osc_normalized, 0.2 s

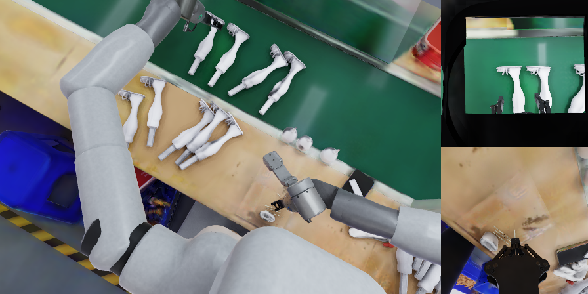R 229 -41 45, 0 0 -100, 85 -53 0, 1. L 605 437 114, 44 3 -90, 7 -100 0, 72. Camera 117 114 962, 18 10 -98, 49 -87 0

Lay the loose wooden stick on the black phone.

[0.086, -0.159, 0.005, 0.004, 0.000, 0.072, 1.00, 0.000, 0.000, 0.000, 0.000, 0.000, 0.000, -1.00]
